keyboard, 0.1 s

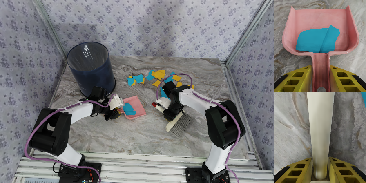R 181 854 390, -4 100 -2, 67 4 74, 23. L -115 847 417, 59 78 23, 40 -3 -92, 25. Camera 884, -1 84 55, 100 1 0

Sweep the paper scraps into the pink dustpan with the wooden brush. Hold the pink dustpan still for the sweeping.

R> f3 x23 L> x25
